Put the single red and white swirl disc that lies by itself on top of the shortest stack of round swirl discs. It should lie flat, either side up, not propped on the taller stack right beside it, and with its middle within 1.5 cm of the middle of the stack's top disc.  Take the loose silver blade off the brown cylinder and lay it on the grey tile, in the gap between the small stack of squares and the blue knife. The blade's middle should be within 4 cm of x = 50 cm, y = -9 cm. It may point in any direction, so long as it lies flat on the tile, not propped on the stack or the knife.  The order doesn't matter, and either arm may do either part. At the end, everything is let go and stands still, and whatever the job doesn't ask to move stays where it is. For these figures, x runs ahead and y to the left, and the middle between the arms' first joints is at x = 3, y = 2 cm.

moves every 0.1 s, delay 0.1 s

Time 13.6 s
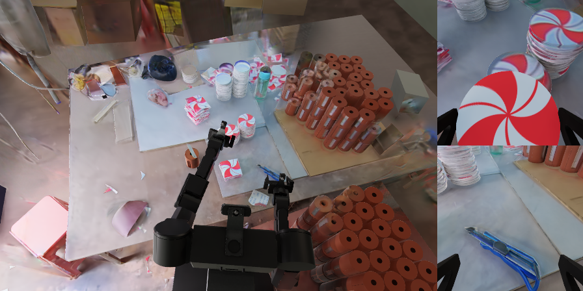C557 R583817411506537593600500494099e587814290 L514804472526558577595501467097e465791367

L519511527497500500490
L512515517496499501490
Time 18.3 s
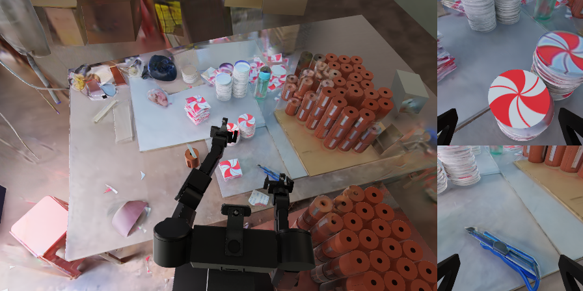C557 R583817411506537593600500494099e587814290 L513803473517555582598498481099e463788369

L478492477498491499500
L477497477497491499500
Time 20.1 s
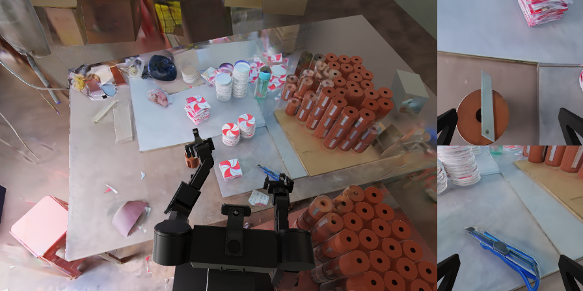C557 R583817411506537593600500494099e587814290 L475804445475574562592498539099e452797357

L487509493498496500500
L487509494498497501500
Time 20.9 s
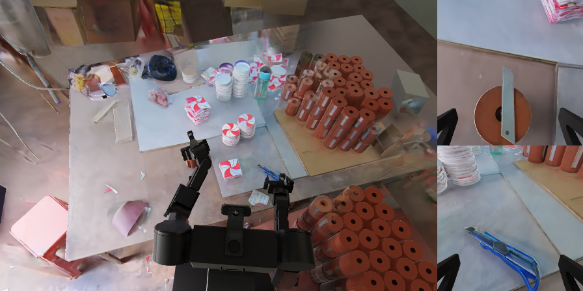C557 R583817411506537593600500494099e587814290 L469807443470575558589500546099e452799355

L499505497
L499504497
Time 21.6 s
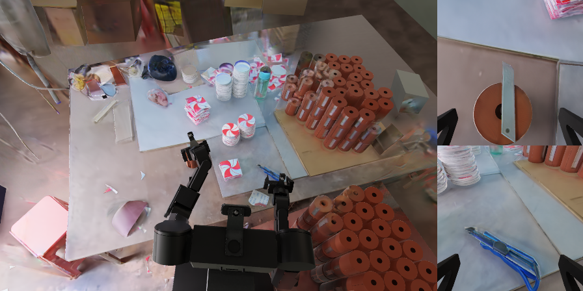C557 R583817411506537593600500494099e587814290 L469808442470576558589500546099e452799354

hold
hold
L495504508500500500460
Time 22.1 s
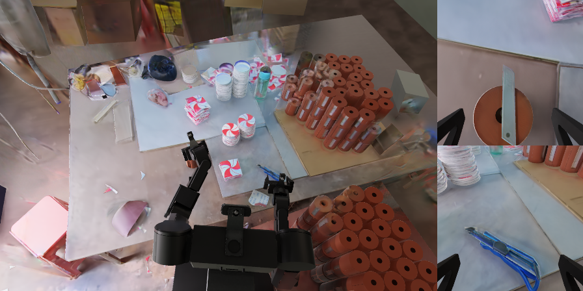C557 R583817411506537593600500494099e587814290 L468811444470576558589500546065e452799354

L496507507499500500471
L499506505501500500487
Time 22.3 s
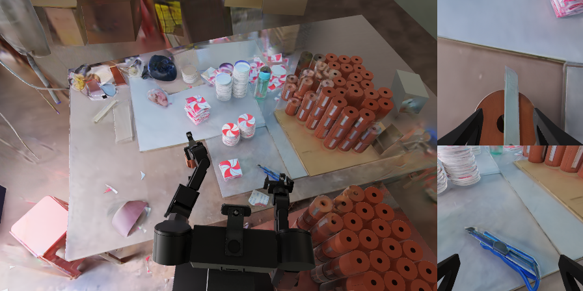C557 R583817411506537593600500494099e587814290 L467812445470576557589501546039e452799354

L501507502
L503508501
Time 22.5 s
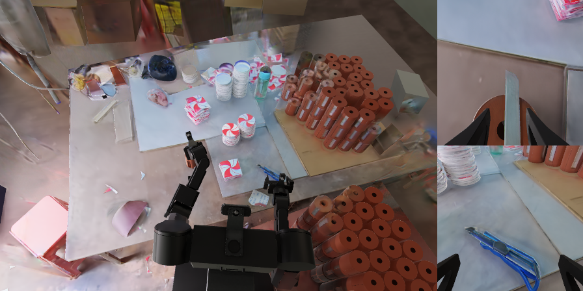C557 R583817411506537593600500494099e587814290 L466813446469575558588501547035e452799354

L503508501
L502510500
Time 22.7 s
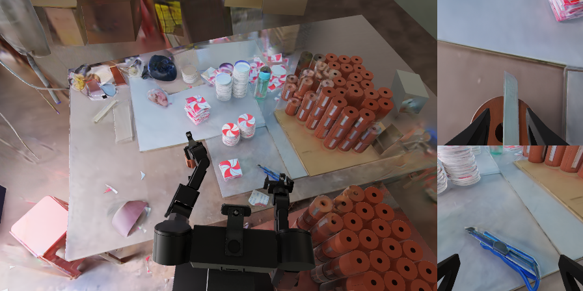C557 R583817411506537593600500494099e587814290 L466814447469575558588500547035e452799354

L502508499
L503509499
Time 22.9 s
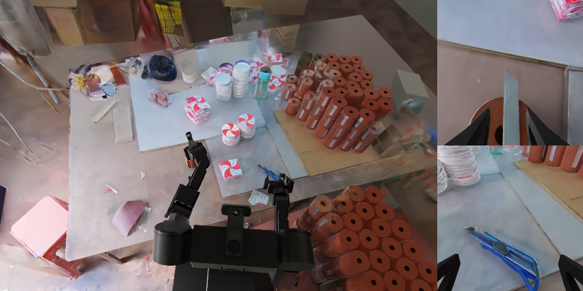C557 R583817411506537593600500494099e587814290 L466815447469575558588500547035e452799354

L503509500
L504510499
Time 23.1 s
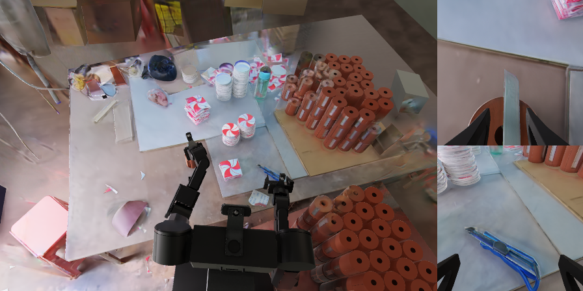C557 R583817411506537593600500494099e587814290 L466816447469575558588500547035e453800353

L503507499
L503504499
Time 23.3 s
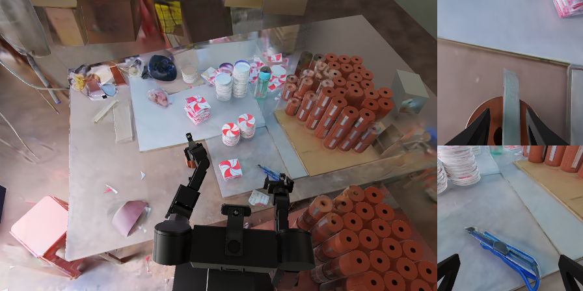C557 R583817411506537593600500494099e587814290 L466817447469575558588500547035e453800353

L503502500
L503502500
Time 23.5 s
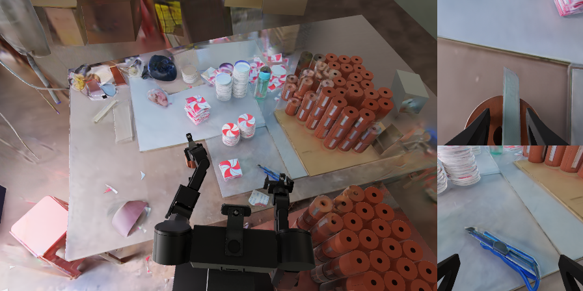C557 R583817411506537593600500494099e587814290 L466817447469575558588500547035e453800353

L503502500
L503503500
L503502500
L502502499
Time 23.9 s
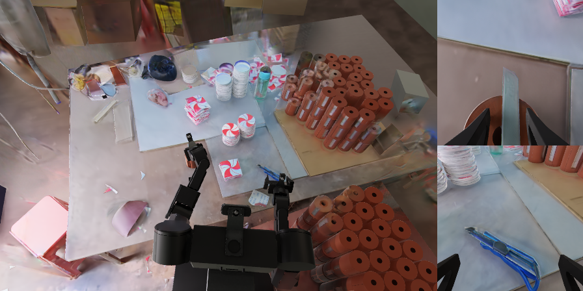C557 R583817411506537593600500494099e587814290 L466817447469575558588500547035e453800353

L501502499
L501502499
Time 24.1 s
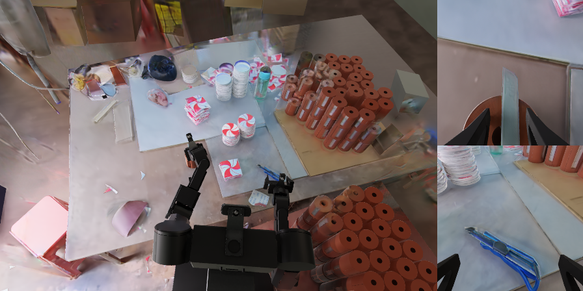C557 R583817411506537593600500494099e587814290 L466817447469575558588500547035e453800353

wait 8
L501501500500500500465
L501501500499500500465
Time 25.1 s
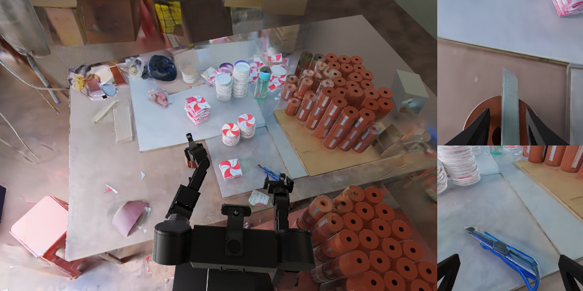C557 R583817411506537593600500494099e587814290 L467817447469575558588500547021e453800353

L500501499499500500480
L499501500500500500485
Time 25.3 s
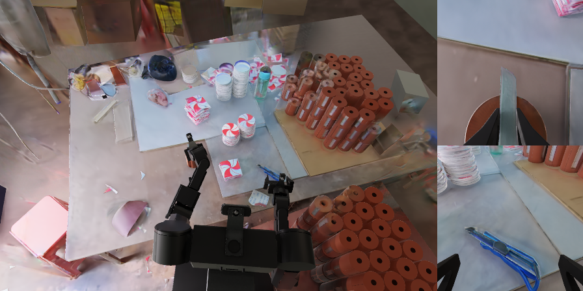C557 R583817411506537593600500494099e587814290 L467817447470576558588500547016e453800353

L499501500500500500485
L499501500500500500485
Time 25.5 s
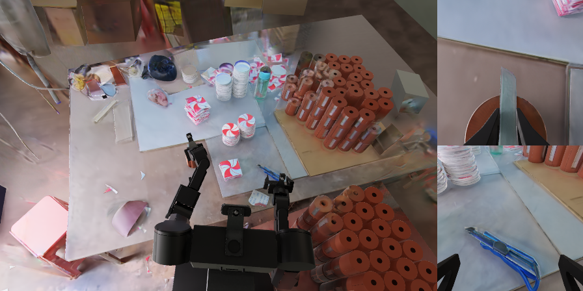C557 R583817411506537593600500494099e587814290 L467817447470575558589500547016e453800353

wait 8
L500494499
L500487499
L498475501
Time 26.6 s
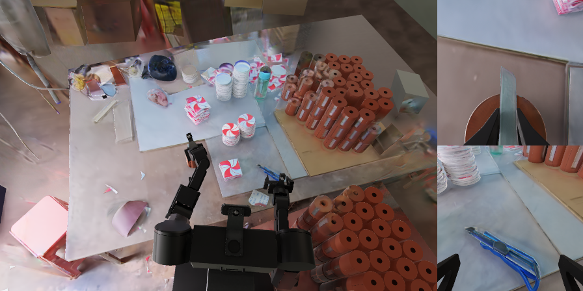C557 R583817411506537593600500494099e587814290 L467817446471577556589499547016e453800353

L497465503
L509463502505503502490
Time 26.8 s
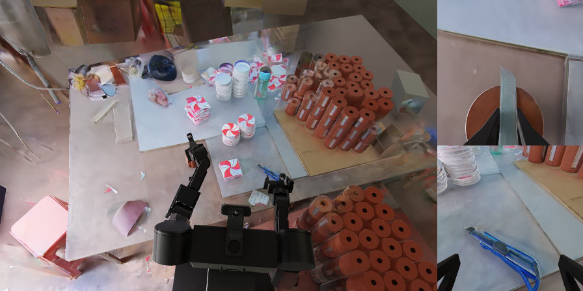C557 R583817411506537593600500494099e587814290 L469816444472580553589500546016e453800354

L518463501507505503490
L521469500506506502490
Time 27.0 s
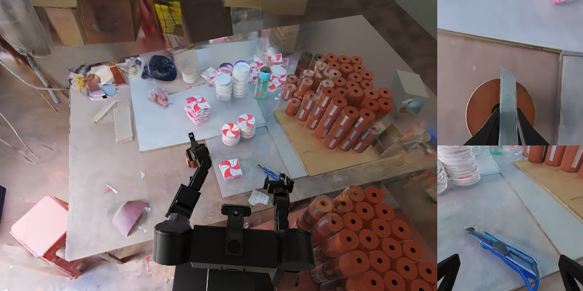C557 R583817411506537593600500494099e587814290 L472812443473579554590501543016e454799354

L527476498506510501490
L532480495505514501490e508506494
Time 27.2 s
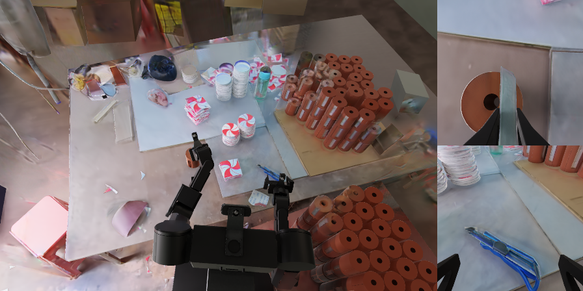C557 R583817411506537593600500494099e587814290 L477809442476579557593501538016e454800354

L527482494505512500490e508506493
L527488492504511499490
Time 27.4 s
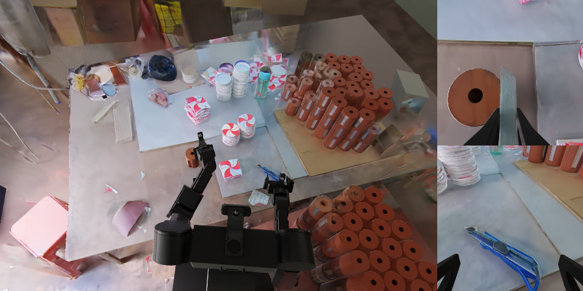C557 R583817411506537593600500494099e587814290 L485809439482579559596501528016e456801353

L527486493505513500490
L524486495505511500490
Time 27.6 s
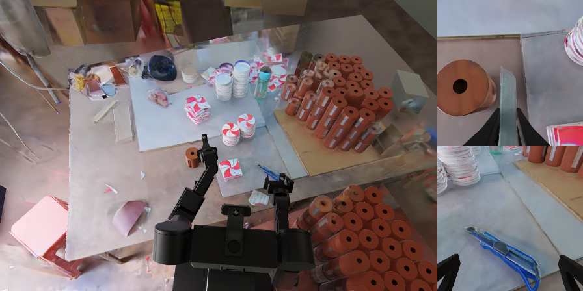C557 R583817411506537593600500494099e587814290 L490808437488579560598500519016e457802351

L525488494505511501490
L530489493504514500490
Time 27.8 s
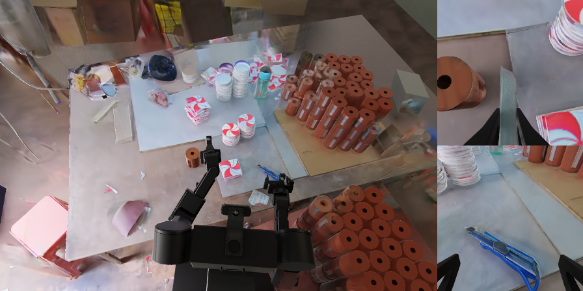C557 R583817411506537593600500494099e587814290 L495809436492578561599501512016e457803350

L528489493504512500490
L526489494505512500490
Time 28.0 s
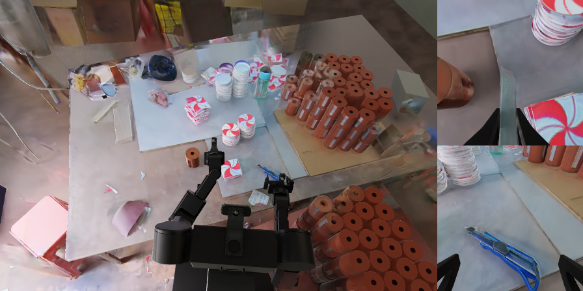C557 R583817411506537593600500494099e587814290 L501809433498579561600500502016e458803350

L530491493505514500490
L525491493504511500490
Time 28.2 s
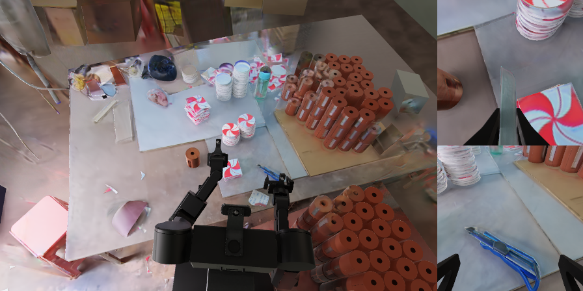C557 R583817411506537593600500494099e587814290 L507809431505578562600500492016e458803349

L527493492503512500490
L530493493504514500490
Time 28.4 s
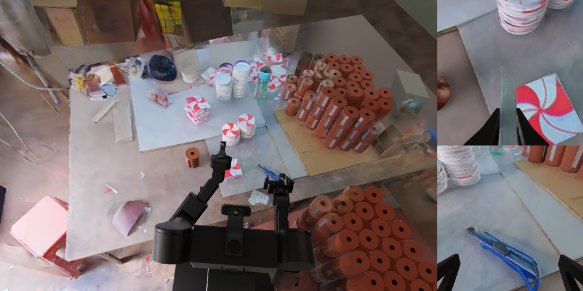C557 R583817411506537593600500494099e587814290 L512810429510579561599500484016e459804349

L526493494504511499490
L526496493504511499490
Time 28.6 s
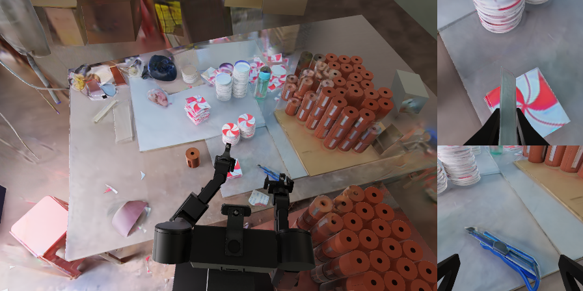C557 R583817411506537593600500494099e587814290 L518811427515579560597500475016e460804349

L530497492504514500490
L525498493503512500490
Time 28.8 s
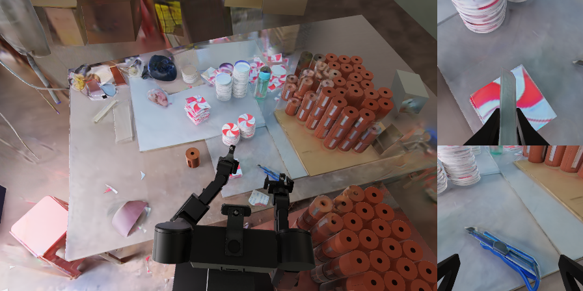C557 R583817411506537593600500494099e587814290 L525812424522578559594500465016e460804348

L525500494503511500490
L527503494503513500490
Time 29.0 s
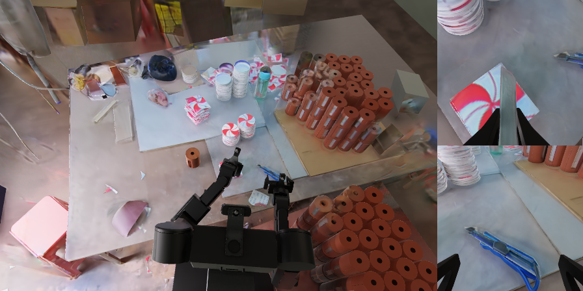C557 R583817411506537593600500494099e587814290 L530813423527577557591499458016e461804348

L524505494502511500490e498495509
L522507495503508501490e501495508
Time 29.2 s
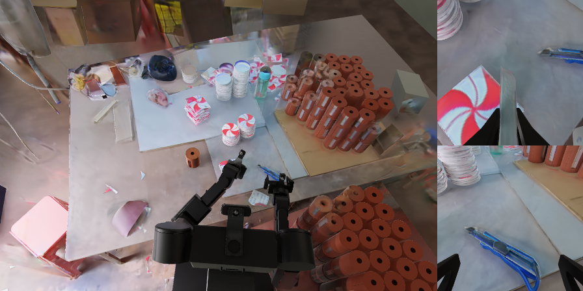C557 R583817411506537593600500494099e587814290 L537816419534577553586497450016e462804349

L523509497504508502490
L520509498502506502490
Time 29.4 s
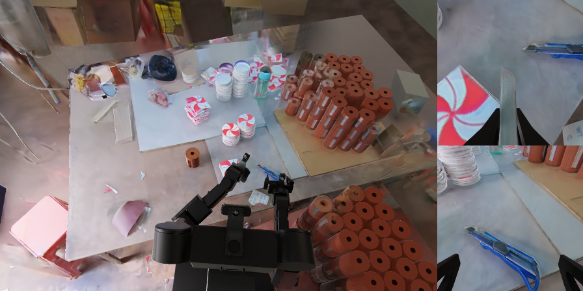C557 R583817411506537593600500494099e587814290 L541819417536577553583499445016e463804349

L522513497502503501490
L521517498503501500490
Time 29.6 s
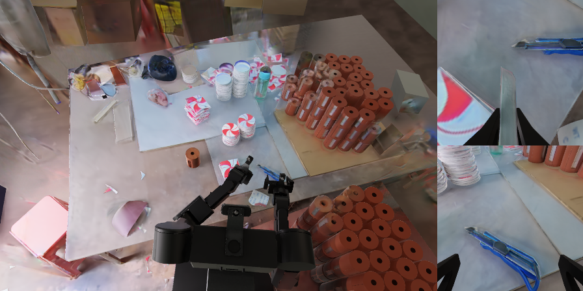C557 R583817411506537593600500494099e587814290 L546821416538577552582499442016e465804349

L518521496
L509515498
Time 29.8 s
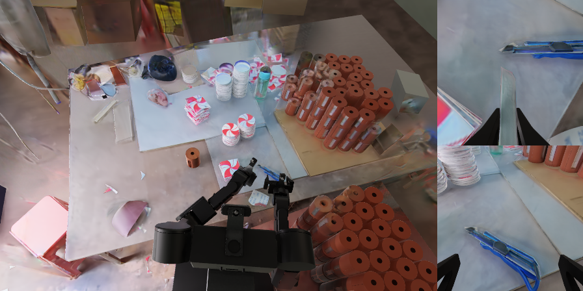C557 R583817411506537593600500494099e587814290 L551826415538577551581498442016e468805348

L502512502e499497504
L499509506503499500490e495496506
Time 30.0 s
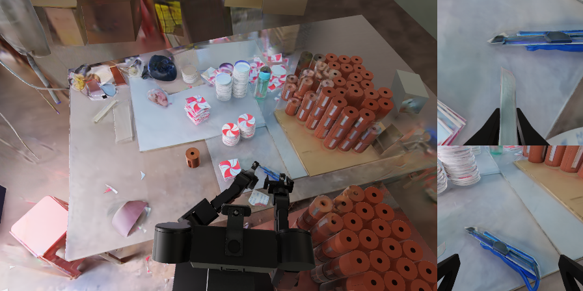C557 R583817411506537593600500494099e587814290 L552830413538577551582498442016e470805347

L497512505503500502490
L493509508503499502490
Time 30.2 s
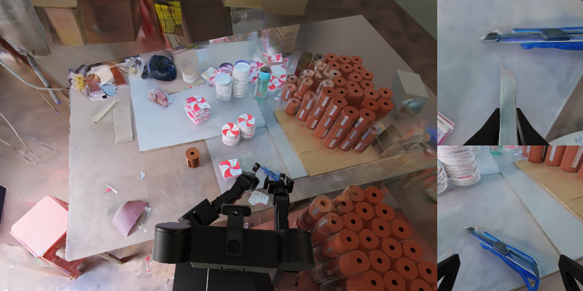C557 R583817411506537593600500494099e587814290 L554833413539577551581498442016e470805347

L494507507503499502490
L495504507503499501490
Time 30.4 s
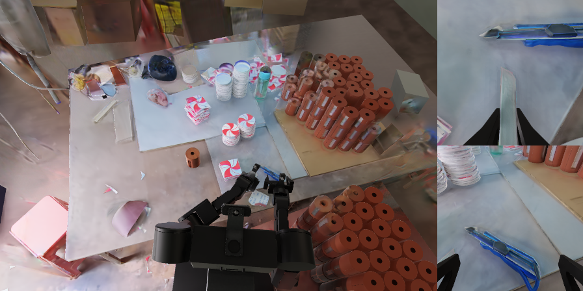C557 R583817411506537593600500494099e587814290 L553835413538577551582498442016e470805347

L495504505
L496504505e494496507
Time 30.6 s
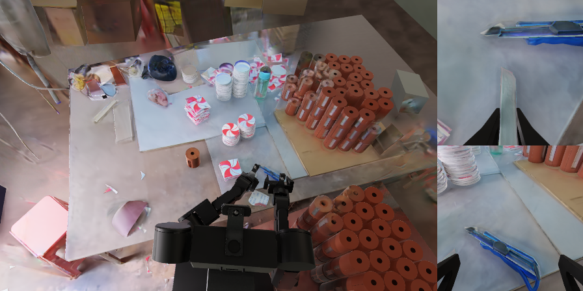C557 R583817411506537593600500494099e587814290 L553836414538577552582499442016e470805347

L496504505e494495508
L495502506503501503490
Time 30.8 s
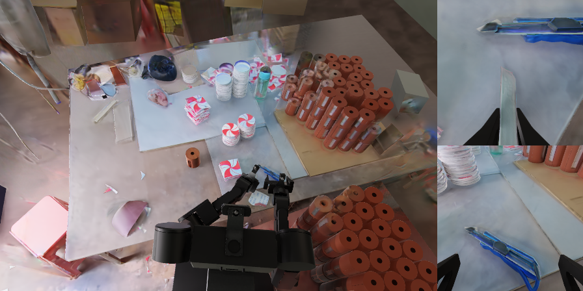C557 R583817411506537593600500494099e587814290 L555837412539576552582497442016e470805347

L491503507502500503490
L490502507502500502490
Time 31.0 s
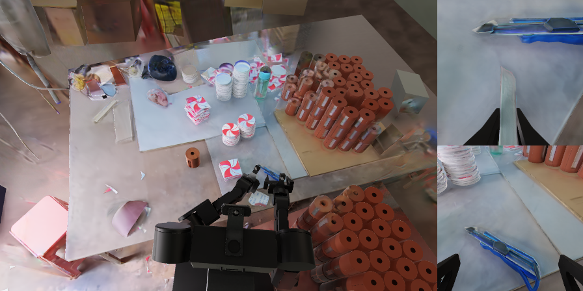C557 R583817411506537593600500494099e587814290 L555837413539576552581498442016e470805348

L490502508502500502490
L490502508502499503490
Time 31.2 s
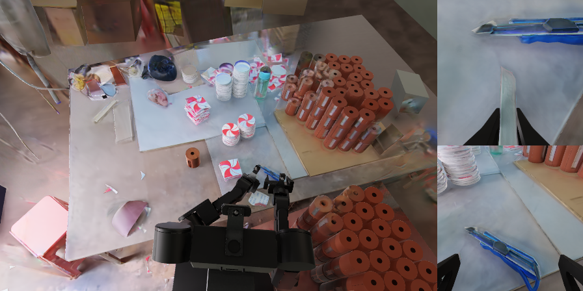C557 R583817411506537593600500494099e587814290 L555837413539576551581497442016e470805348

L489501508502499503490
L490501508502499503490
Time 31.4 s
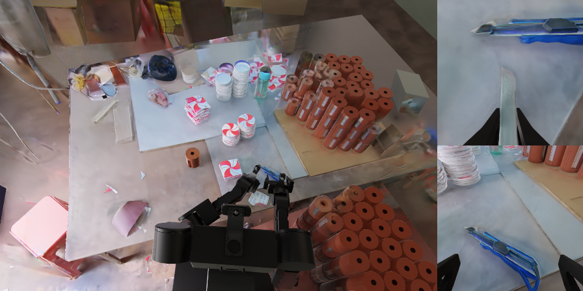C557 R583817411506537593600500494099e587814290 L555837413539576551581497442016e470805348

L490501508502499502490
L490501508502499502490
L490503506502499503490
L490503506502499503535
L491503506501499502535
L490502507501499502529
